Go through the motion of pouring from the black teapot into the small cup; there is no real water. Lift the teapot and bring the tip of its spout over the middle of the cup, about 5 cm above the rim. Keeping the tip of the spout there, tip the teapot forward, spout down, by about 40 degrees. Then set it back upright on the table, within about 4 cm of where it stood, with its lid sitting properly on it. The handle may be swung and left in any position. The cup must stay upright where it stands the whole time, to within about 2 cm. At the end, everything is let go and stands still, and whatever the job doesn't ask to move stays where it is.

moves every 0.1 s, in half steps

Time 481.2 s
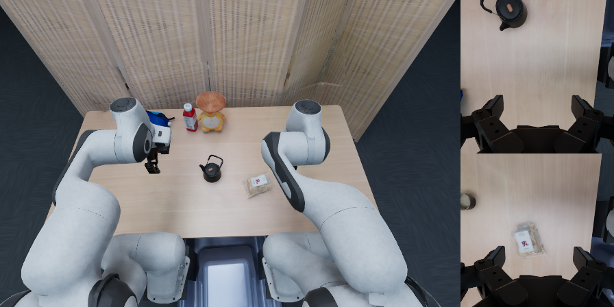C560 R554700355501600499504499400085e557614238 L428697356502600500502500400085e432613237

R485500507500502500460
R473500516500504500460
R446504530500508500460
R423508543500512502465
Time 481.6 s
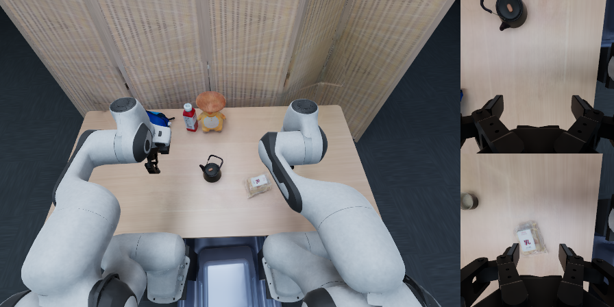C560 R551699357502600501502501400046e557613239 L428697356502600500502500400085e432613237

R419512546498512504481
R414520552496512504491
R414524556496514504500
R410526558496516504500
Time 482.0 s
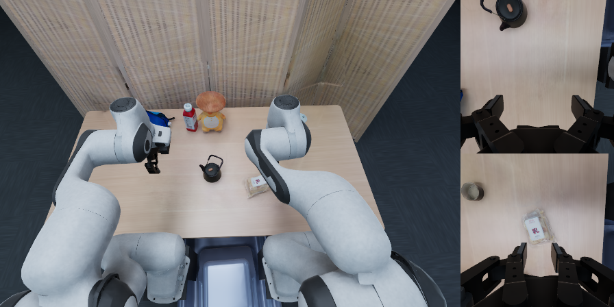C560 R539700363503600502496502400032e556610246 L428697356502600500502500400085e432613237

R431522545496512504500
R429524545496512506500
R425528547496512506500
R414530550496514506500
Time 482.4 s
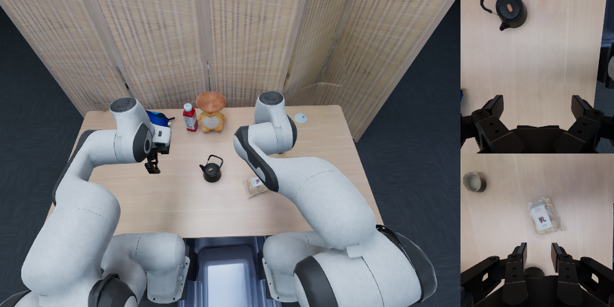C560 R530702369503600502490502401032e554608255 L428697356502600500502500400085e432613237

R431526539496512506500
R427532541496512506500
R425536545496514506500
R416540548496514506500
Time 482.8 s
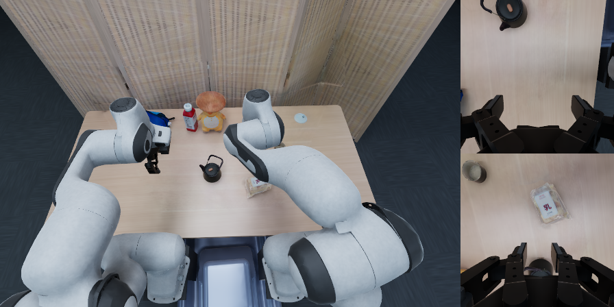C560 R520706374502600502484502401032e552606264 L428697356502600500502500400085e432613237

R431534539496510504500
R429540541496512504500
R427544543496512504500
R422550549498514504500
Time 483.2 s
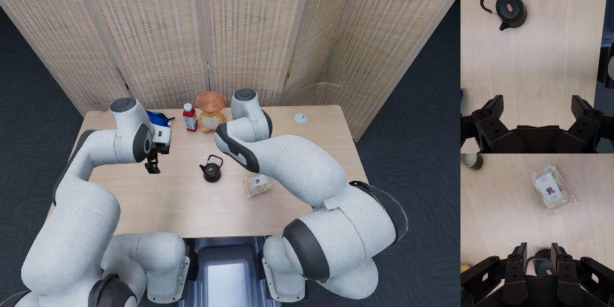C560 R510710379501600501478501402032e550606273 L428697356502600500502500400085e432613237

R439542540498510502500
R439548540498510502500
R441552544498512500500
R435558548498512498500
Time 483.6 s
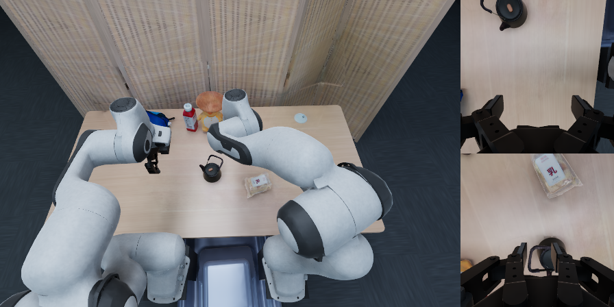C560 R502715383499600501472500404032e548606283 L428697356502600500502500400085e432613237

R447550540498508498500
R445558540498510498500
R445564542500510498500
R441570544500512498500
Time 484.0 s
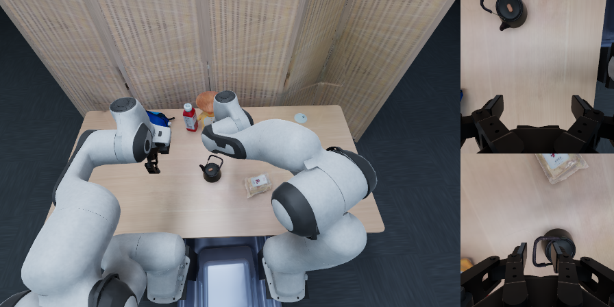C560 R494722388499600501467501406032e547608294 L428697356502600500502500400085e432613237

R451558535500508500500
R456560533498508500500
R464556532500508498500
R468552530500508498500
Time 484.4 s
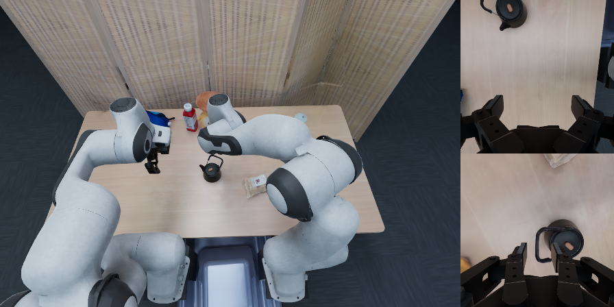C560 R488730391499600500463500407032e545611303 L428697356502600500502500400085e432613237

R468550526500506498500
R472544522500506498500
R481536521
R485532519
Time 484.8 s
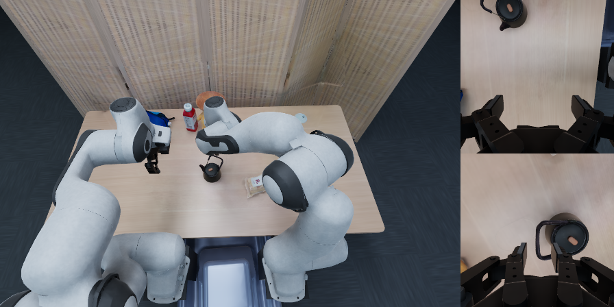C560 R484734393499600500460500408032e544614308 L428697356502600500502500400085e432613237

R489530517
R491530517502502498500
R491530517
R491532515502504498500
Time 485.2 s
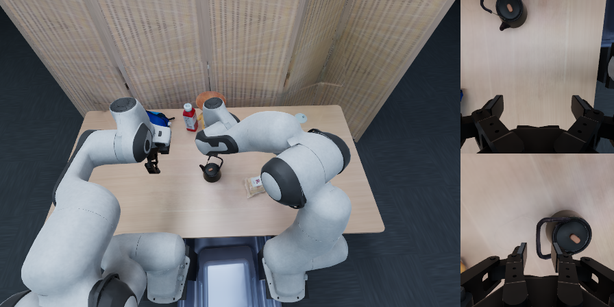C560 R483737394499600500459500409032e543615310 L428697356502600500502500400085e432613237

R493528516
R495522514
R497518514
R499514512
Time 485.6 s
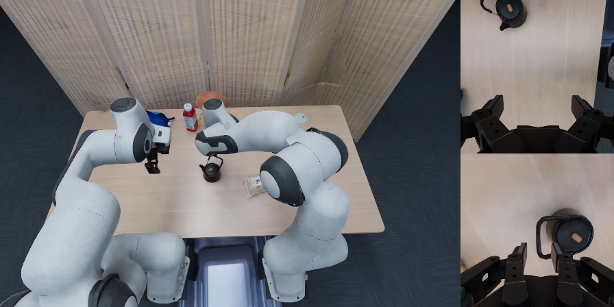C560 R482738394499600500458499409032e542616311 L428697356502600500502500400085e432613237

R499514512
R499514512
R497514510
R498510506
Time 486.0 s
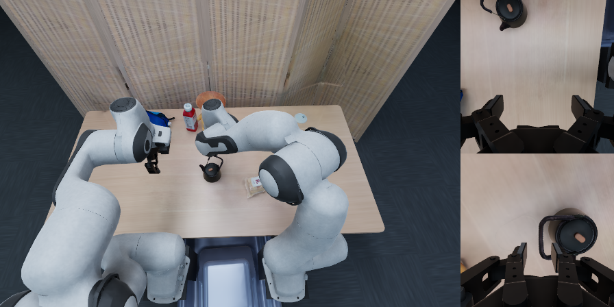C560 R482740395500600501458501409032e542616312 L428697356502600500502500400085e432613237

R498506504
hold
hold
R502496500
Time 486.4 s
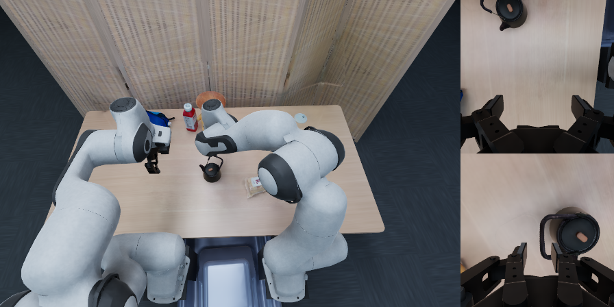C560 R482740396500600501458500409032e542617314 L428697356502600500502500400085e432613237

R502496498
R502496498
R502498496
R502498496
R502498496
R502498496
R502498496
R502498496
R502498496
R502498496
R502498496
R502498496
R502498496
R502498496
R504504496
R504510494
R506516494
R504514496
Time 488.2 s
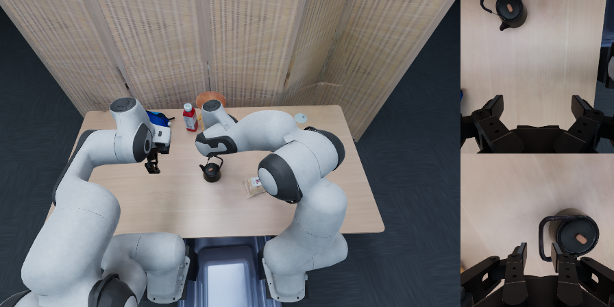C560 R482741395500600500458500409032e542617313 L428697356502600500502500400085e432613237

R502516500
R502518502
R502522504
R500526504
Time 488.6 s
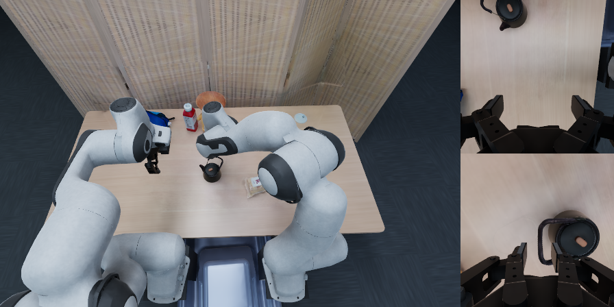C560 R483742394500600501458501409032e542617313 L428697356502600500502500400085e432613237

R500530504
R498532504
R496536506
R493532508
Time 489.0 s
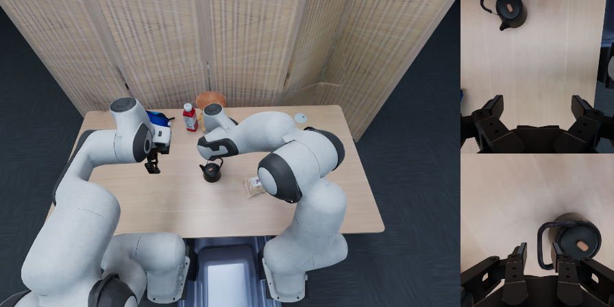C560 R484744393501600501458501409032e542617314 L428697356502600500502500400085e432613237

R493532510
R493534510
R493536510
R493538510
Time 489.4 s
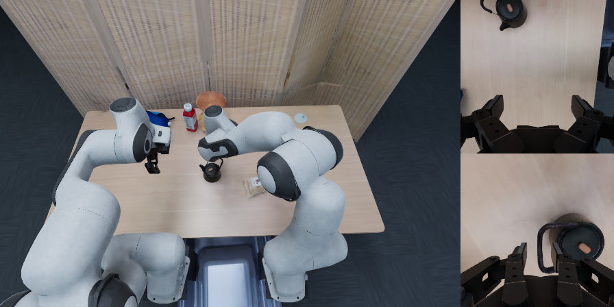C560 R484746394501600501458501409032e541618315 L428697356502600500502500400085e432613237

R493538508
R493538508
R493538508
R493532510
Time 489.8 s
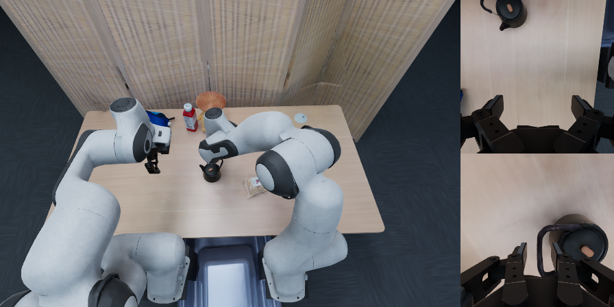C560 R484750393501600501458501409032e541619317 L428697356502600500502500400085e432613237

R493532510
R493532510
R493534510
R491532509
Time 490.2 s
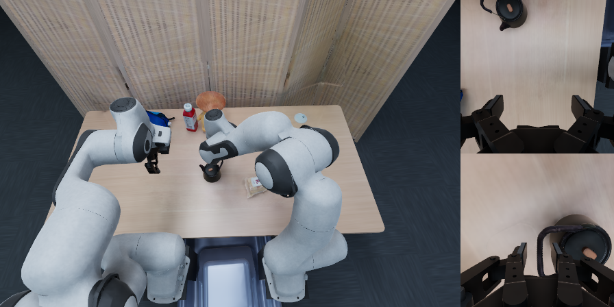C560 R484752393501600501458501409032e540620318 L428697356502600500502500400085e432613237

R491528509
R493522510
R493518510
R493516512
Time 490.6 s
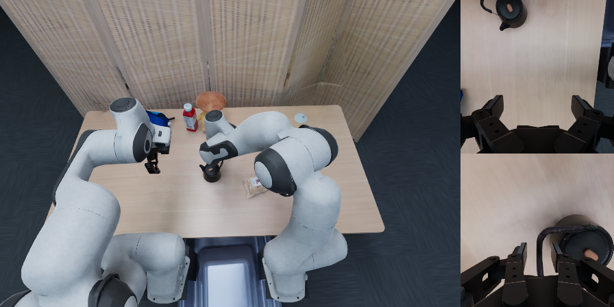C560 R484753393500600501458501409032e540621319 L428697356502600500502500400085e432613237

R493516510
R493512510
R493506508
R495500508
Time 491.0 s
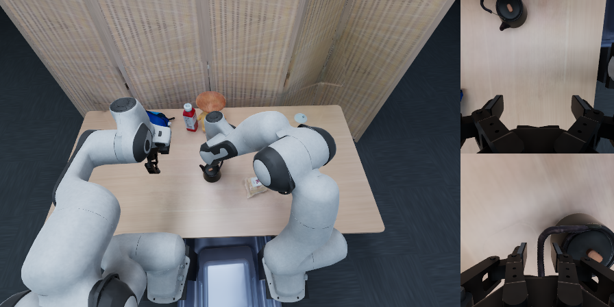C560 R483755394500600501458501409032e540622320 L428697356502600500502500400085e432613237

R498498506
R500496502
hold
hold
